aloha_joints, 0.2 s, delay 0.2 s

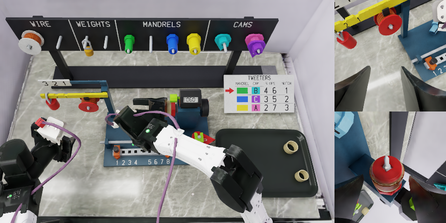R joints 53 122 96 -33 45 -47, 398 -7 134, 78 -12 -61, 62 2 78, 85. L joints 10 43 32 -11 26 20, 289 289 199, 89 -31 -34, -38 -91 -17, 57. Camera -24 5 951, 46 -3 -89, -2 -100 3
[0.166, 0.758, 0.563, -0.192, 0.458, 0.356, 0.67, 0.926, 2.121, 1.673, -0.583, 0.780, -0.827, 0.99]

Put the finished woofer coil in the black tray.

[0.167, 0.762, 0.566, -0.194, 0.464, 0.360, 0.66, 0.898, 2.147, 1.672, -0.517, 0.757, -0.866, 1.00]
